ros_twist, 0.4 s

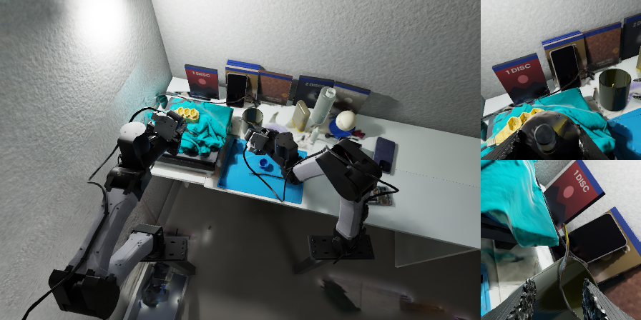R 400 -18 124, 79 59 -16, 51 -48 71, 35. L 311 204 290, 85 -44 -28, -51 -84 -22, 31. Camera -160 31 946, 47 -1 -88, -1 -100 0

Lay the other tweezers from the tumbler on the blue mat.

right_twist: {linear: {x: 0.006, y: 0.003, z: -0.002}, angular: {x: 0.00, y: -0.01, z: 0.00}}
right_gripper: {position: 0.035}
left_twist: {linear: {x: 0.000, y: 0.000, z: 0.000}, angular: {x: 0.00, y: 0.00, z: 0.00}}
left_gripper: {position: 0.028}
